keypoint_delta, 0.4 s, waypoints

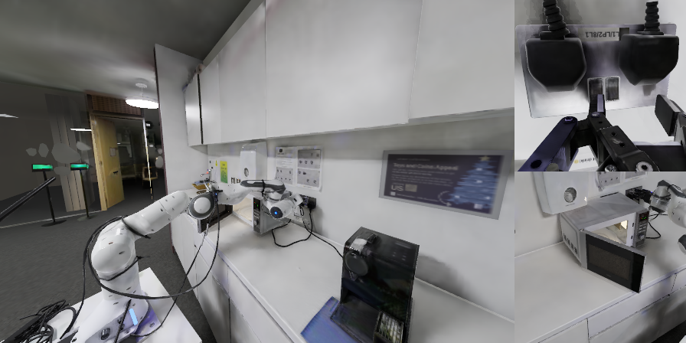R 311 326 1022, 64 1 77, -77 0 64, 53. Camera 562, 0 14 99, 100 1 0

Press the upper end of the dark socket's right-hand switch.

R503499498503500497496500503
